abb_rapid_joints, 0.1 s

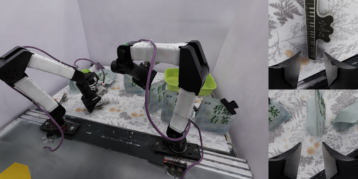R joints 65 88 81 -91 50 110, 201 -128 207, 66 -42 -63, -61 -78 -11, 42. L joints -30 73 32 -36 4 13, 163 208 16, 17 -17 -97, -69 -73 1, 48. Camera -365 -186 576, 80 17 -57, 20 -98 -1
T_ROB_R: MoveAbsJ [65.0,88.3,80.7,-91.4,49.8,110.4], vmax, fine, tool0;
T_ROB_R: g_MoveTo 42.2;
T_ROB_L: MoveAbsJ [-29.7,72.5,31.8,-36.1,4.2,13.4], vmax, fine, tool0;
T_ROB_L: g_MoveTo 47.6;

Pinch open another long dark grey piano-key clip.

T_ROB_L: g_MoveTo 5.5;
